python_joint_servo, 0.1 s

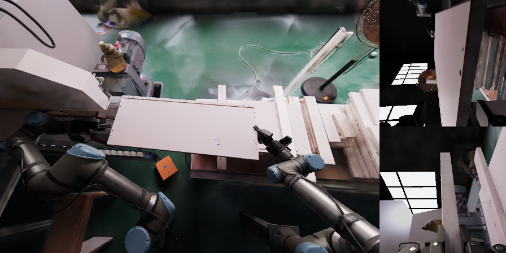R joints -69 -101 -126 -132 249 -90, 575 -196 363, 76 64 0, 0 -1 -100, 19. L joints -31 -143 -48 -162 48 -95, 546 669 386, 17 -98 -11, -2 11 -99, 62. Camera 231 125 1150, 39 7 -92, 7 -100 -4
right.servo_j([-1.211, -1.763, -2.201, -2.306, 4.348, -1.573])
right.gripper.move(0.019)
left.servo_j([-0.542, -2.496, -0.839, -2.821, 0.834, -1.660])
left.gripper.move(0.062)

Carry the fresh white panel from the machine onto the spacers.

right.gripper.move(0.000)
left.servo_j([-0.549, -2.555, -0.841, -2.897, 0.822, -1.568])
